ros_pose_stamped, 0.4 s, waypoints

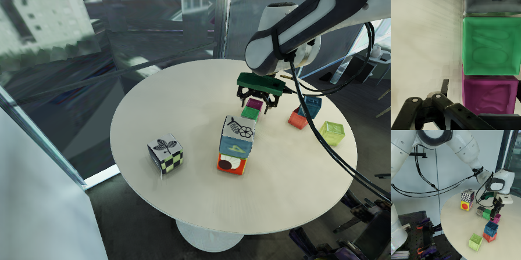R 663 -58 32, -1 0 -100, 88 48 -1, 82. Camera 316 435 504, 58 -37 -72, -55 -84 -1
pose: {position: {x: 0.6631, y: -0.0581, z: 0.0321}, orientation: {x: -0.510, y: -0.860, z: 0.001, w: 0.006}}
gripper: {position: 0.0824}

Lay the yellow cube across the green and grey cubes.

pose: {position: {x: 0.6386, y: -0.0753, z: 0.1130}, orientation: {x: -0.421, y: -0.907, z: 0.003, w: 0.001}}
gripper: {position: 0.0872}
